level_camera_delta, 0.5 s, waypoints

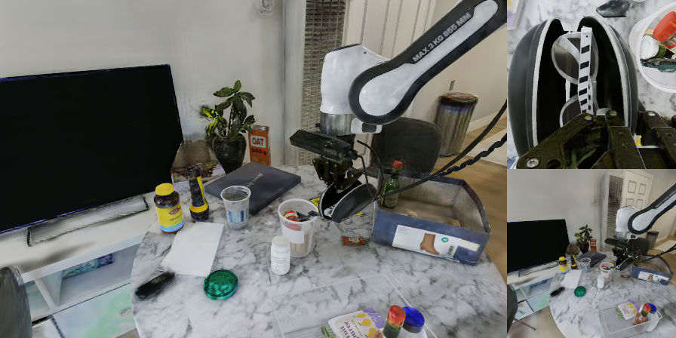R 193 377 602, 2 100 -2, -59 3 81, 16. Camera 592, -2 44 90, 100 3 0

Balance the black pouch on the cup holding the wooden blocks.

R435510542497500498485
